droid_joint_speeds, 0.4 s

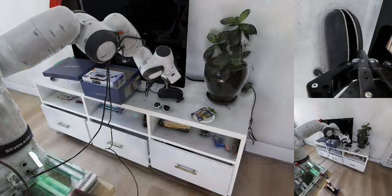R joints -28 69 19 -73 17 168 33, 811 -179 97, 54 17 -83, 79 23 56, 0. Camera -187 -624 700, 72 44 -54, 48 -87 -7

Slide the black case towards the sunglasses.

[0.18, 0.08, -0.24, 0.24, -0.01, -0.24, 0.19, 1.00]
